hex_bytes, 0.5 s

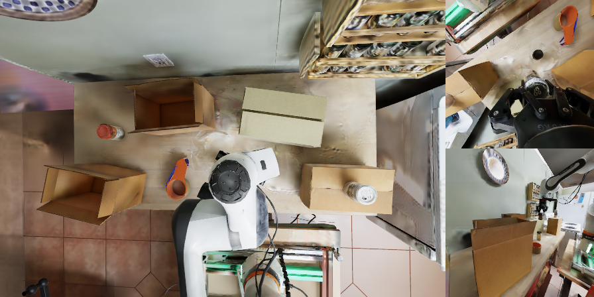R -53 791 -40, 0 100 4, -87 -2 48, 55. Camera 1062, -14 99 1, 99 14 0

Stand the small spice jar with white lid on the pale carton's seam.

18370B72E80880C9D8D54
